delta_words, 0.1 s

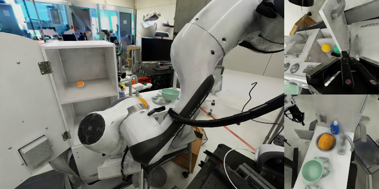R -68 469 425, 13 81 57, -98 20 -6, 2. Camera 426, 0 43 90, 100 0 0

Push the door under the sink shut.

R left 9 down 46 near 2 tipnear 1 cw 5 close 2
